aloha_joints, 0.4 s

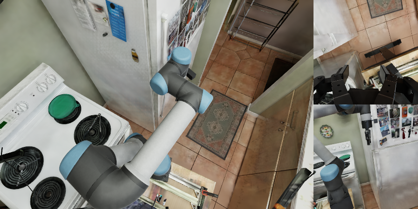R joints -205 -116 112 -84 -89 12, 331 -2 324, -2 2 -100, -60 -80 -1, 58. Camera -115 -13 1074, 44 10 -89, 22 -98 0
[-3.579, -2.020, 1.946, -1.472, -1.553, 0.209, 0.69]

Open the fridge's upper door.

[-3.629, -1.977, 1.942, -1.409, -1.511, -0.245, 0.56]
